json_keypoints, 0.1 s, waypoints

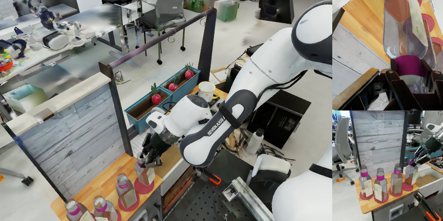R 521 25 195, 34 43 -84, -83 55 -5, 39. Camera 153 295 919, 48 -52 -71, -74 -68 0
{"arm": {"points": [479.8, -27.2, 295.1, 545.1, 8.5, 196.4, 496.1, 40.9, 193.3]}}

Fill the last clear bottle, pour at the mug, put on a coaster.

{"arm": {"points": [485.0, -27.3, 273.1, 534.6, 25.1, 176.7, 518.4, 36.7, 176.7]}}
